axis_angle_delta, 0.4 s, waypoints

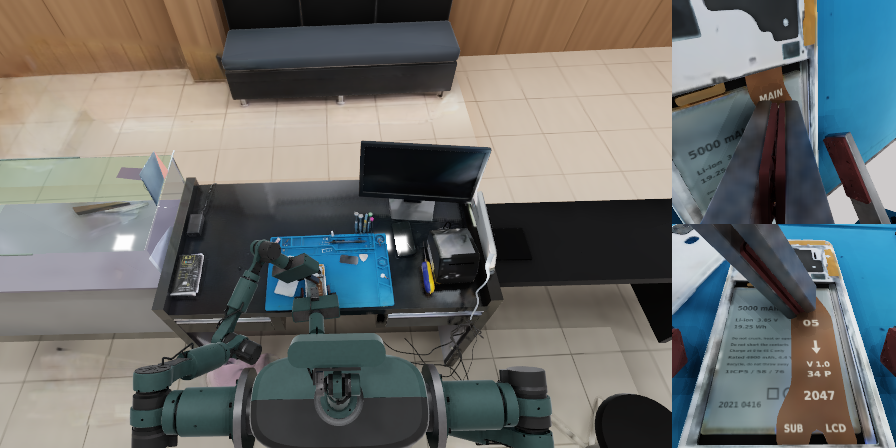R 460 83 19, 85 6 -52, 8 -100 2, 86. L 499 83 22, -2 -60 -80, -3 -80 60, 0. Camera -156 -13 1316, 57 1 -82, -2 -100 -3

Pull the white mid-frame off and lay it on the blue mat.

right position: 0.0 -0.1 -0.4; rotation: -0.48 0.63 -0.61 0.1; gripper: 3.3
